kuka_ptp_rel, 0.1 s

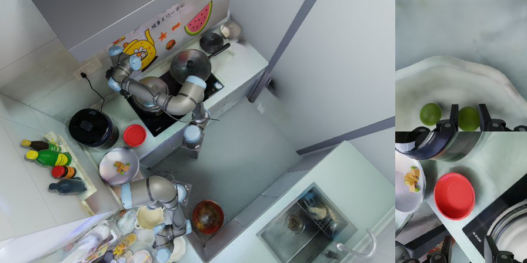R joints -103 -98 -81 -103 117 -23, 483 -332 349, -6 47 -88, 11 -87 -47, 40. L joints 29 -83 -147 -39 90 132, -33 539 33, 0 0 -100, -23 -97 0, 25. Camera -124 130 1582, 6 -26 -96, -97 -24 0

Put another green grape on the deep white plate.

R: GRIP(40.3)
L: GRIP(31.5)
